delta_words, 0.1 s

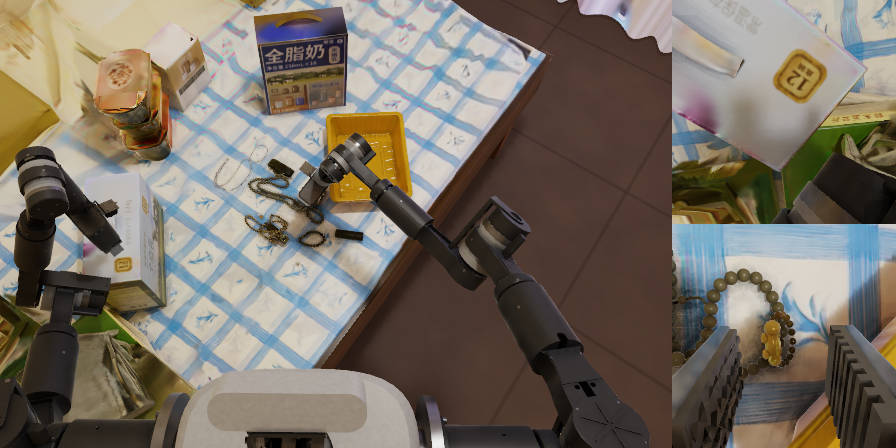R -48 1254 715, -14 90 42, 61 -26 75, 28. L -467 1021 456, -1 100 0, 70 0 -71, 80. Camera 1345, 0 90 43, 100 0 0

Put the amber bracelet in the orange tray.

R right 1 down 7 near 2 tipaway 1 ccw 2 tipright 1 close 1 L left 2 up 1 tipaway 0
